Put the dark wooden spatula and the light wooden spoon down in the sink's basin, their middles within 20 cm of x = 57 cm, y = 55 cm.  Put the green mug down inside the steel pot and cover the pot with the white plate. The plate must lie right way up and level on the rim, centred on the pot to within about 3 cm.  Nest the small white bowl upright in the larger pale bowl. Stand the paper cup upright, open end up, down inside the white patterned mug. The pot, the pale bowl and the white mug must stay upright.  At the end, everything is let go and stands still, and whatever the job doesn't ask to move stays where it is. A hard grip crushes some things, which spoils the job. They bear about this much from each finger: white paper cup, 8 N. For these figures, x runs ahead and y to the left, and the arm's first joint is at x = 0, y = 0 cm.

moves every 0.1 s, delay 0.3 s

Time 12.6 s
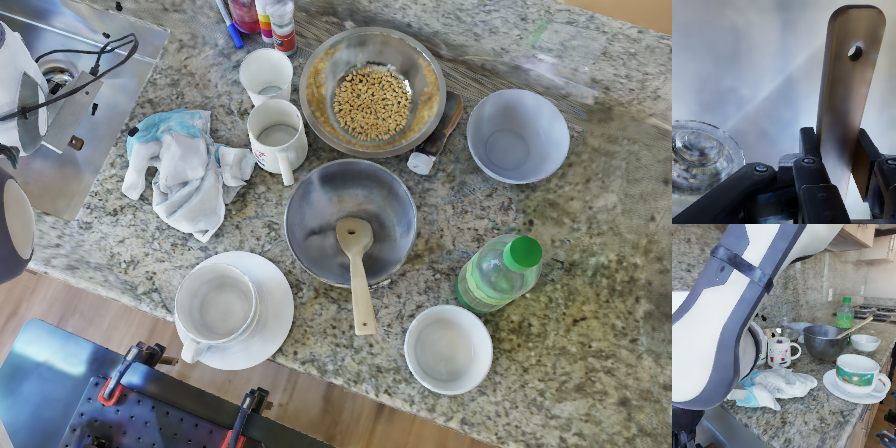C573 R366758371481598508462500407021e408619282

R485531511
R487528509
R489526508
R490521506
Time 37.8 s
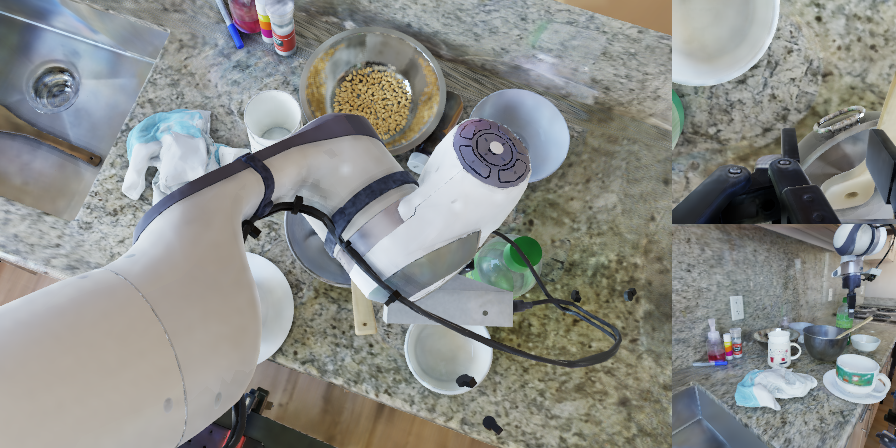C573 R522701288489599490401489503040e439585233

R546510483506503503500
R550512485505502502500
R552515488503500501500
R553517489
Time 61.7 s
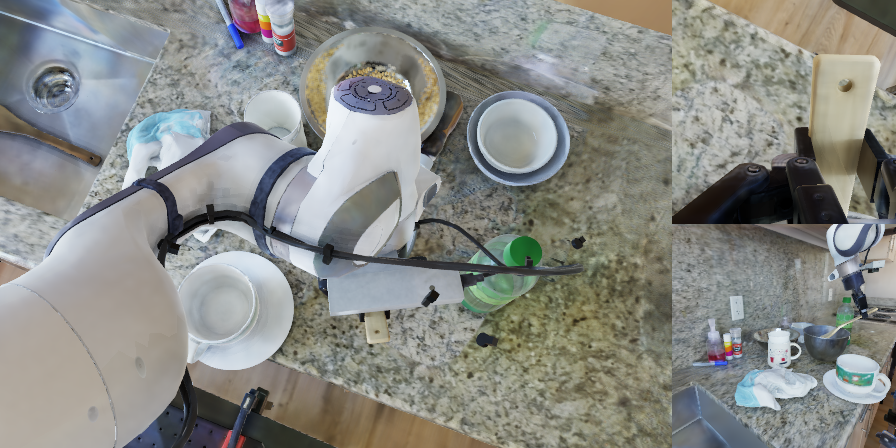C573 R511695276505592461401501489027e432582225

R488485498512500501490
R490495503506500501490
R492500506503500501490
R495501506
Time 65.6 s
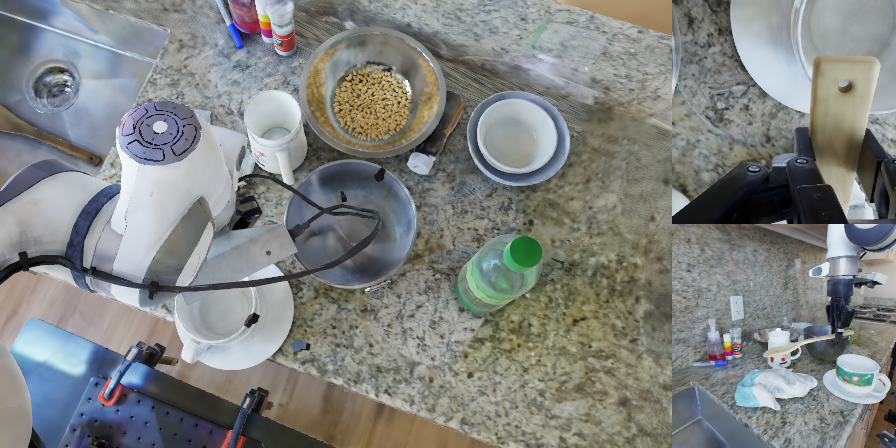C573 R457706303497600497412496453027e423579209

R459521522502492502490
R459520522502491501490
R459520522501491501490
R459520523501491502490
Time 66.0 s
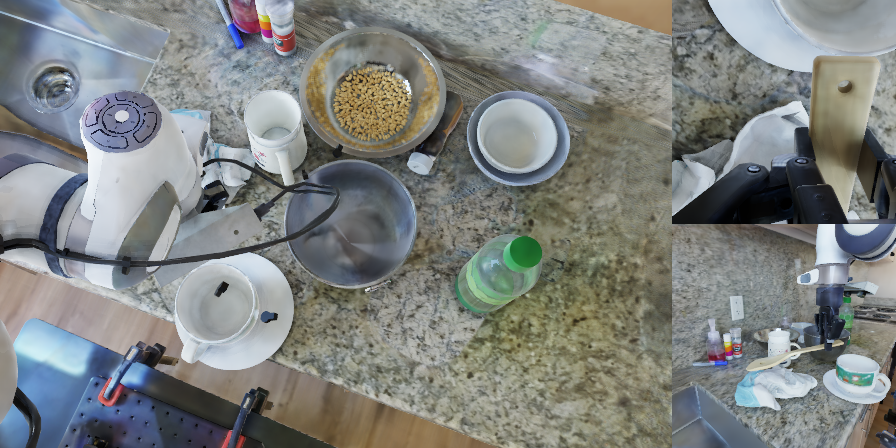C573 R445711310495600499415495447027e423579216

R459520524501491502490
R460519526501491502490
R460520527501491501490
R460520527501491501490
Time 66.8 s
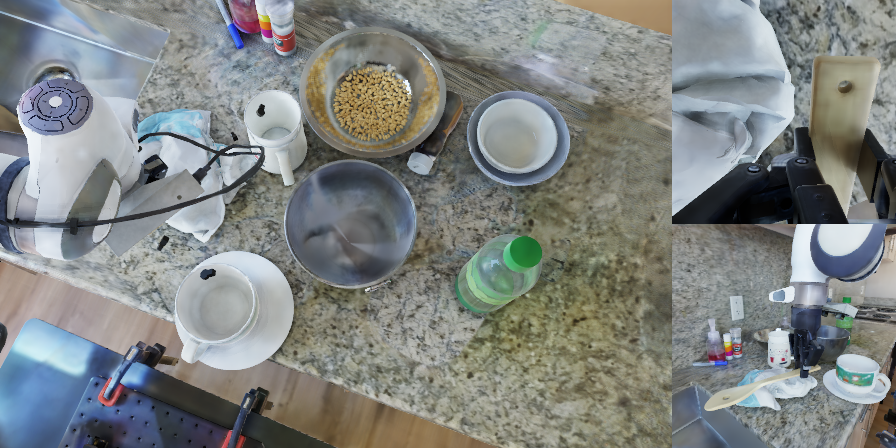C573 R421722323492600502426495433027e419581231

R459521527502491501490
R459521527501491501490
R458521527501491501490
R458521528501491502490
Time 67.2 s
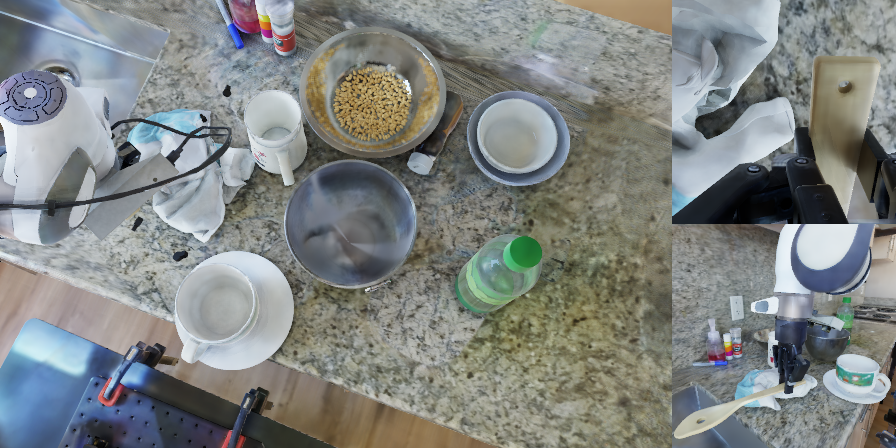C573 R410727329489599504432496427027e416584240

R457521528502491502490
R457521528502491502490
R457522528502491501490
R457522527502491501490
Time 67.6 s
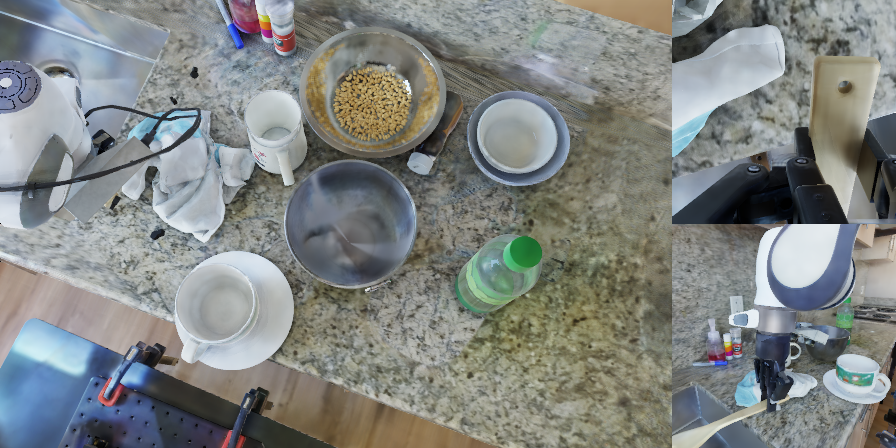C573 R398732336487599505438496422027e413588249

R457522527502491501490
R456522527502491501490
R456522528501491501490
R457523528502491501490
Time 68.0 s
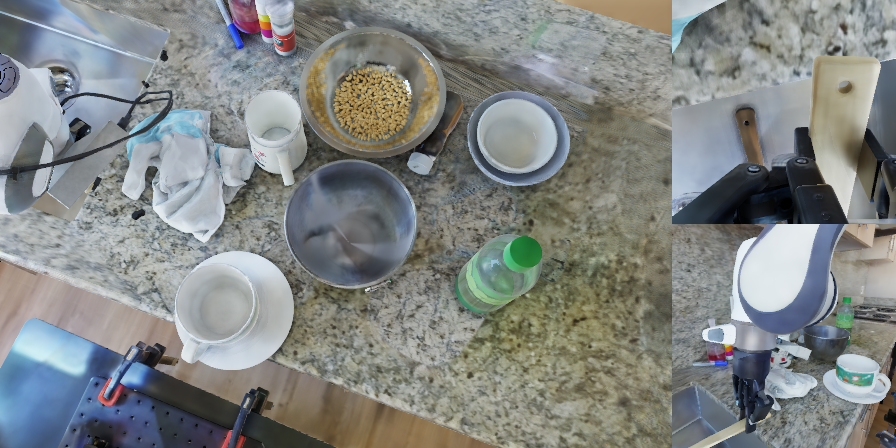C573 R387737343485599506445497417027e410593257

R458525527502491501490
R460529526502491501490
R461532525502491501490
R464537523502492500490
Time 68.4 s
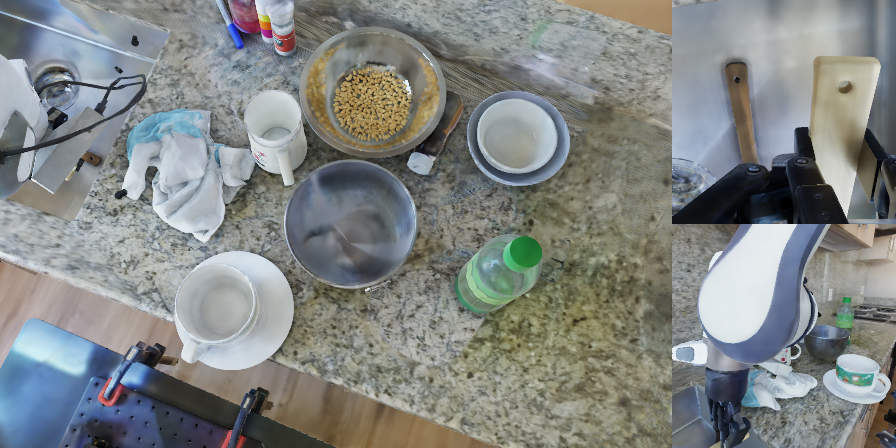C573 R375742350482598507451498413027e407599265

R466541522502492500490
R470545519501493499490
R473548517501493499490
R478550515501494498490
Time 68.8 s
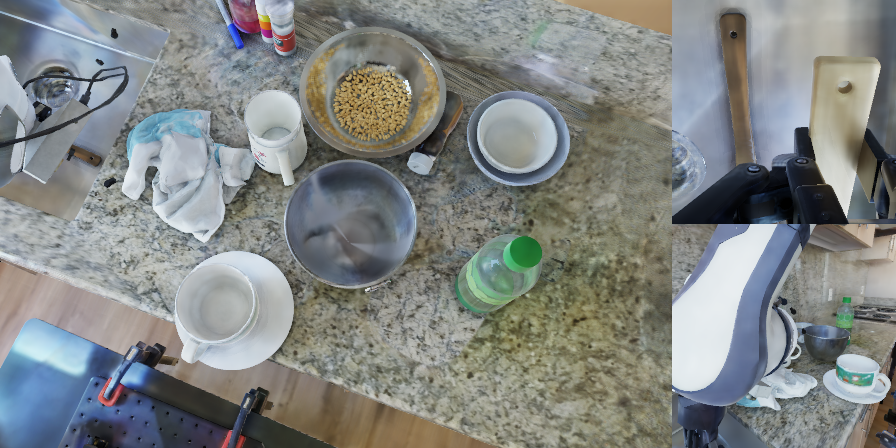C573 R365750356479598508457498410027e404607272

R481551513501495498490
R486539510501496498490
R489536507501496498490
R491532506501496498490
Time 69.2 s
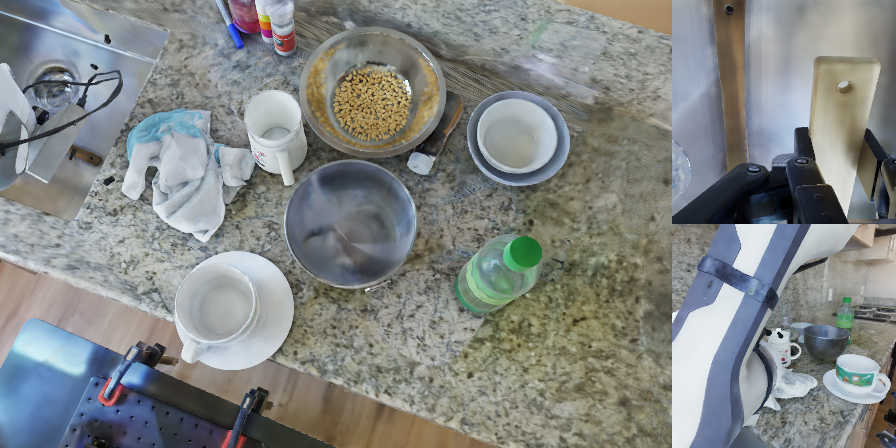C573 R359762360478597507460498408027e401617280

R492530505501496498490
R492525504501497498490
R492523503501497498490
R492520502501497498490
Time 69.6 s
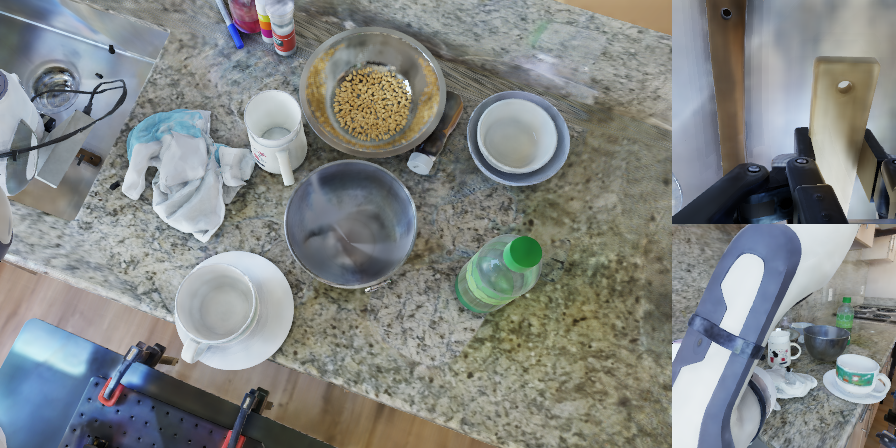C573 R357772361478597507461498408027e399625284

R492518501501496498490
R493516501501496498490
R493516501501496498490
R494515501501497498490
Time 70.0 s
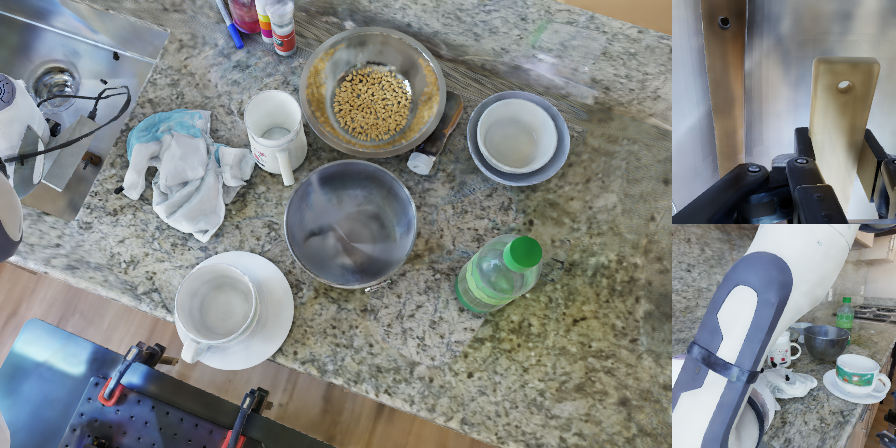C573 R357778362478597507461498408027e399630286

R494515501501497498490
R494513500501497498490
R494511500501496498520
R493508500501496498520
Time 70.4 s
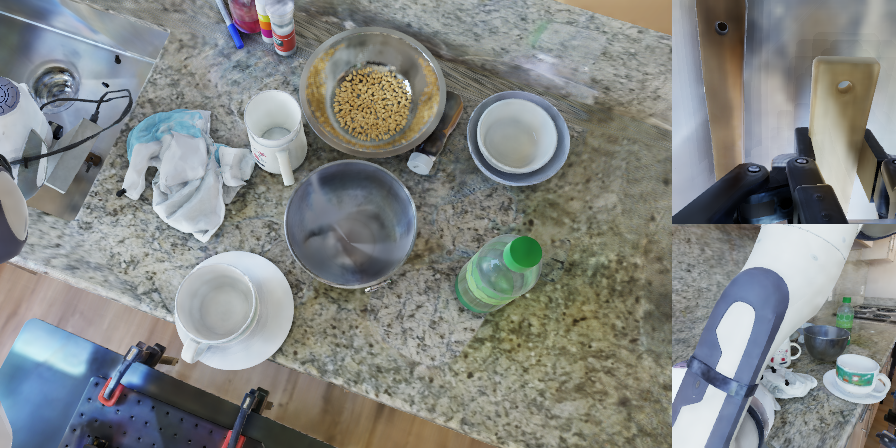C573 R356781362478597508461498408027e399633287

R494506500501496498520
R494505499501496498512
R495505499501497498500
R495505498500497498500
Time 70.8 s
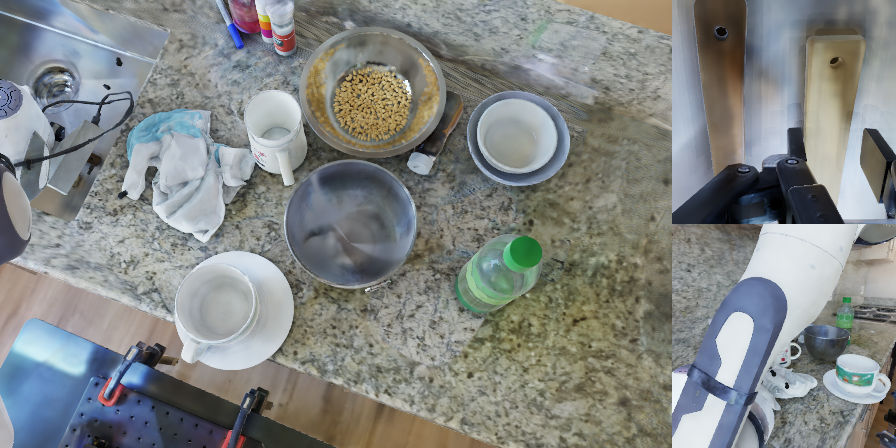C573 R356783362478597508461499408039e398634288

R495505498500498498500
R497504499
R499503500
R502501501
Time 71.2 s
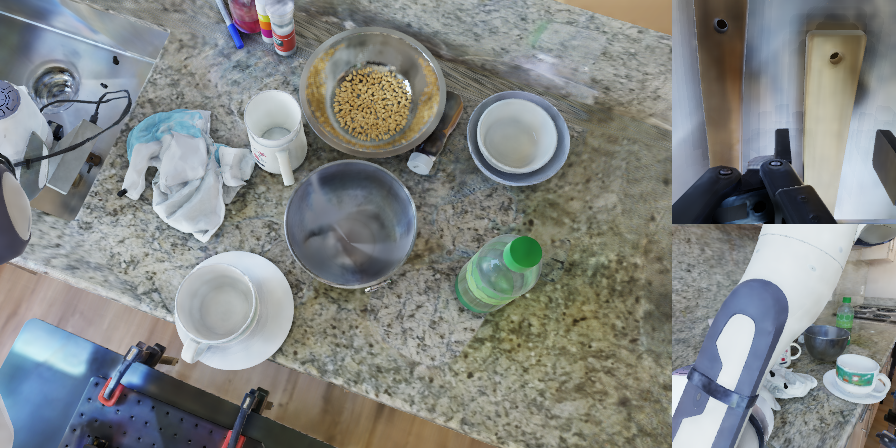C573 R355783362478597508463499407047e398635288

R503500501
R503499501
hold
hold
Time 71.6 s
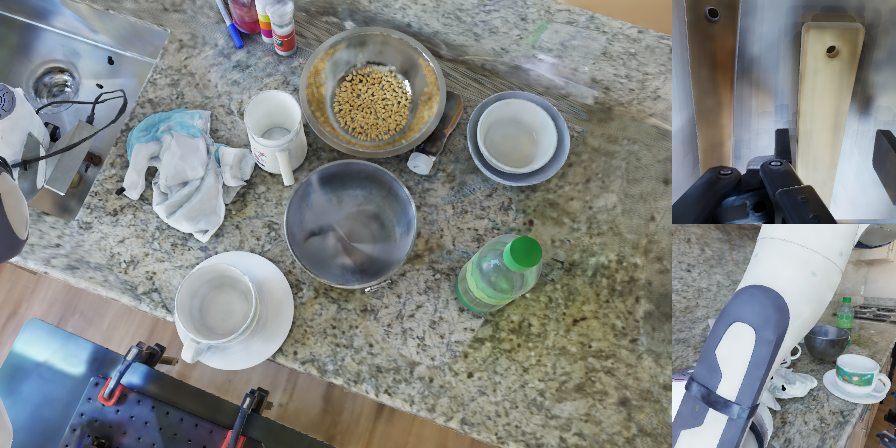C573 R354784362479597508464500407047e397636288

hold
hold
hold
hold
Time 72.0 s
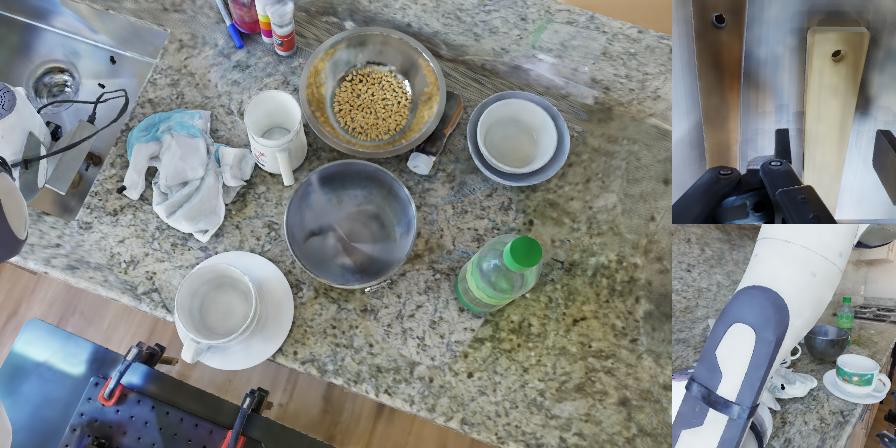C573 R355784362480598508463500407047e397635288

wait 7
R501484498
R502469498
R504446497
R506429493
R514420485498502500500
R521417477498505499500
R530429467497509499494
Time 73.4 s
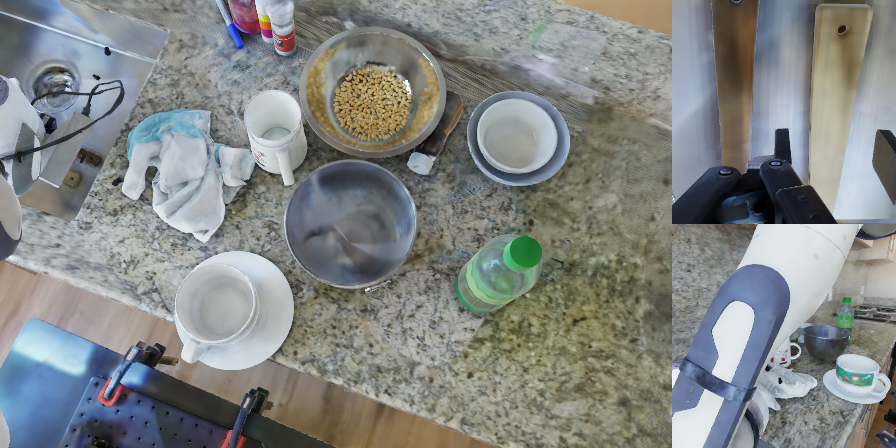C573 R354777364479597509463501407047e397630286

R537442460497512499494
R539458455496513499500
R539469454496515499500
R538475455496516499500
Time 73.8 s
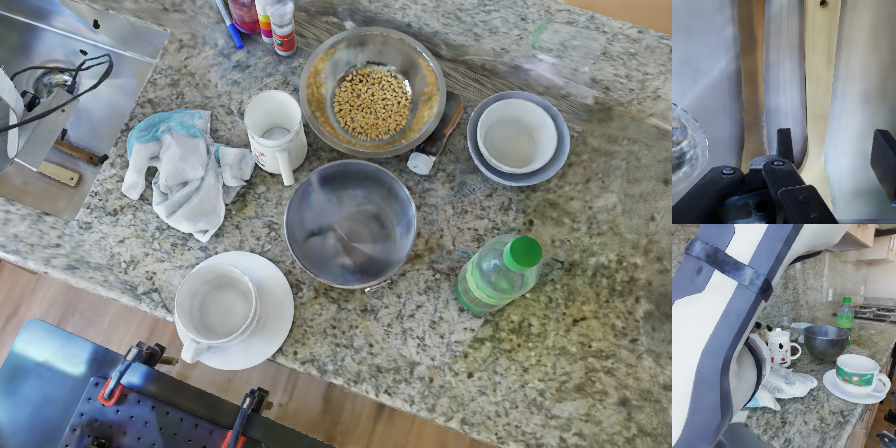C573 R359752362481598509457500410041e401612276

R536477457497516500500
R535476459498516500500
R534476461498517500500
R534475462499517500500
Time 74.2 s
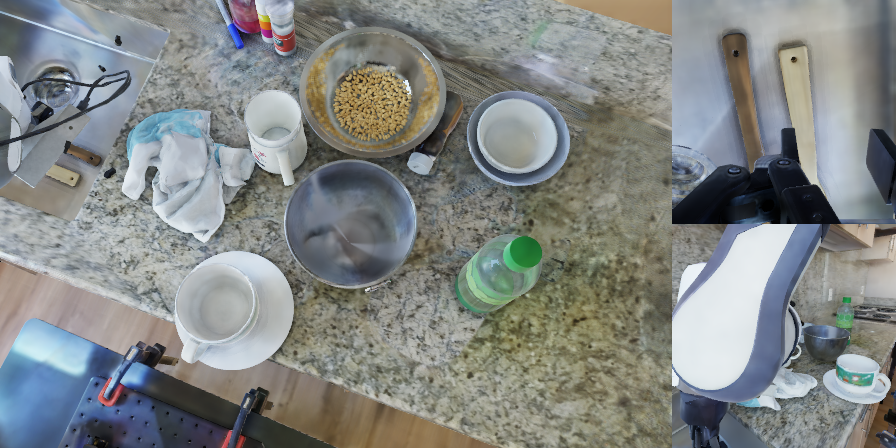C573 R370745351485599508444498417041e404601267

R533475462499517500500
R533475462499517500500
R532475462499517500500
R531476462499516500500
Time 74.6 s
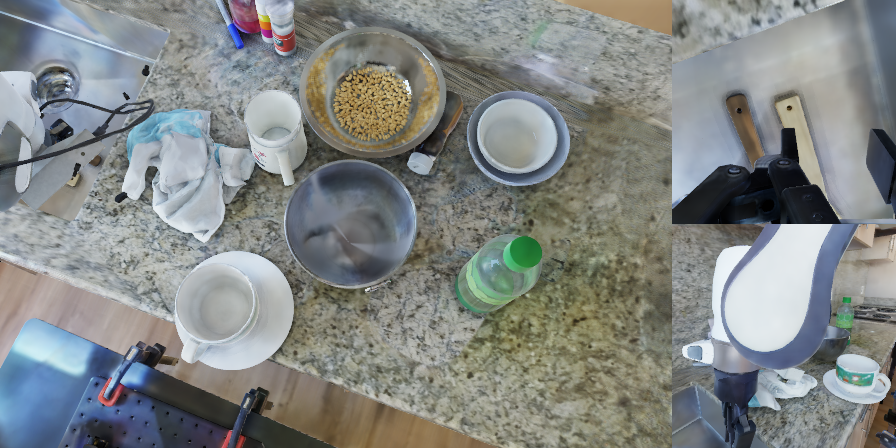C573 R380740343487599507433497426041e407595259

R531476462499516500500
R531476461499516500500
R531475461498516500500
R532475461498515499500
